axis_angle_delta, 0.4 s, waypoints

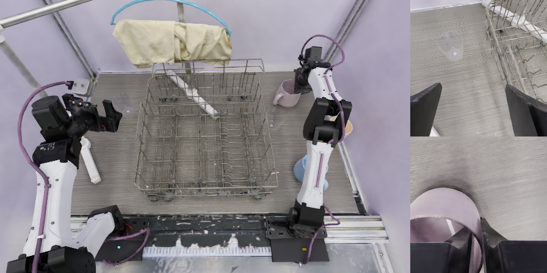R 579 -430 50, 50 -18 -85, -16 -98 11, 9. L 321 319 268, 91 -21 -36, -22 -98 1, 89. Camera -112 -6 856, 50 1 -87, -1 -100 -1

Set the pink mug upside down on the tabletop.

right position: -3.0 2.0 8.0; rotation: 0.61 -0.78 0.14 8.9; gripper: 0.0
left position: 0.0 0.0 0.0; rotation: 0.59 0.28 0.76 0.4
